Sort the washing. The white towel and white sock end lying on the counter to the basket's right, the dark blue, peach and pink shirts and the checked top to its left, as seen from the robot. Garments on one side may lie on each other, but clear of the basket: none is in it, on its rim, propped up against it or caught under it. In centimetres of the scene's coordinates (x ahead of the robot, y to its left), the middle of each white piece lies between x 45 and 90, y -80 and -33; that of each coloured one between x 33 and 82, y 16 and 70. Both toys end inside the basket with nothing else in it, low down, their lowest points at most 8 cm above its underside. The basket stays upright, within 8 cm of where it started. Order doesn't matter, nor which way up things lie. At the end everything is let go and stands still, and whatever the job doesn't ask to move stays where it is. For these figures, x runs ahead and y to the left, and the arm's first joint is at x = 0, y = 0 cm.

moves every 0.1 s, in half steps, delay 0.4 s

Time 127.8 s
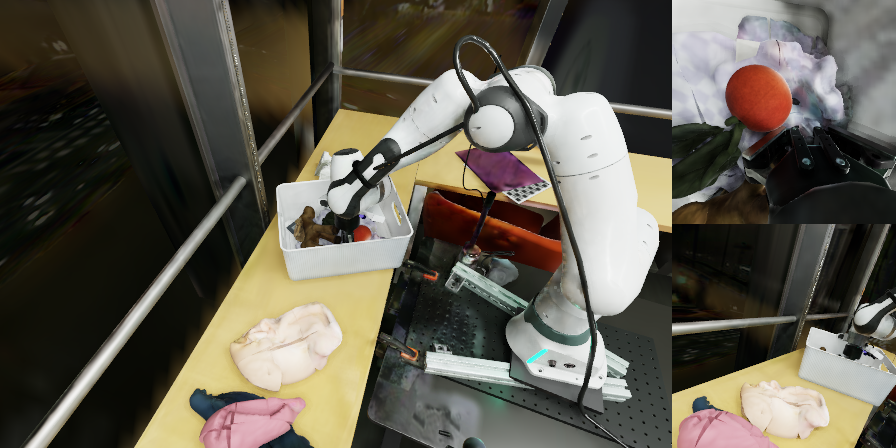C546 R510729422503597475514474404018e576581389

hold
hold
hold
hold
hold
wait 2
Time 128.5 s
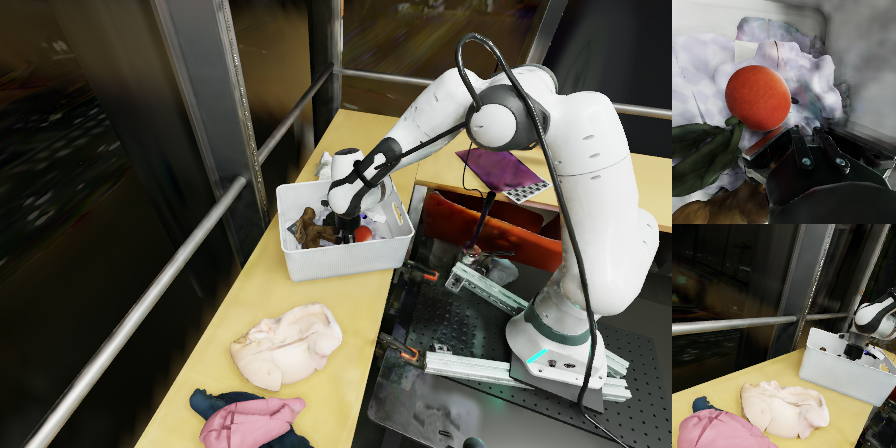C546 R511728421504597474514474404018e576581389

hold
R498474508
R500446513498500499490
R501420519481500497490
R504402522466500495490
R503396531455500494490
R501398537450500496490
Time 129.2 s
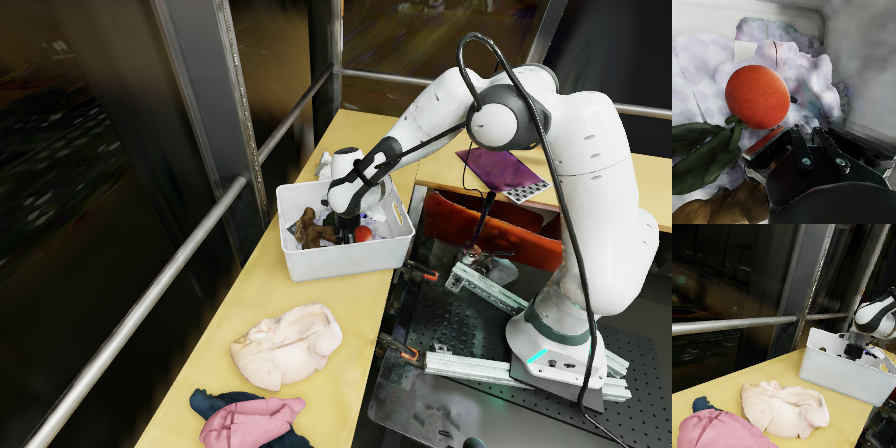C546 R511726421504596474514473405017e578580389

R493402537447500496490
R486410538446500496484
R479416543446502496485
R477420551446502496485
R476432553456502497490
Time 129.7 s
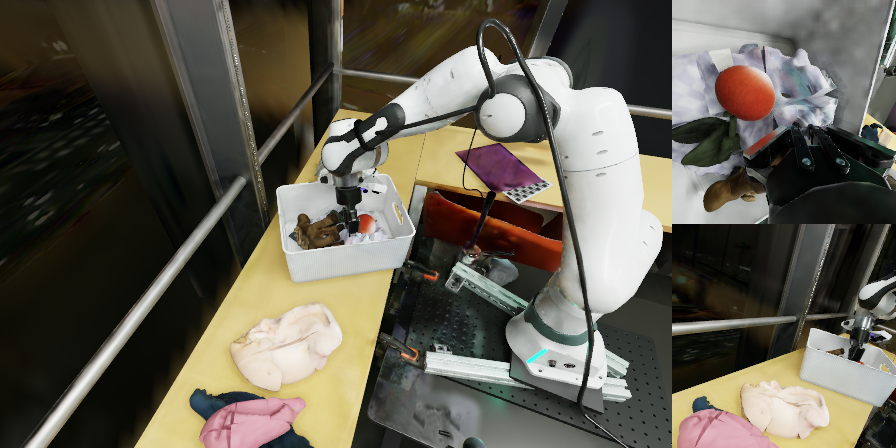C546 R514704423510586449513448415015e581580393

R476442553467504498490
R477456547481504497490
R479462539490506497490
R480464532497506496490
R482462529499506497490
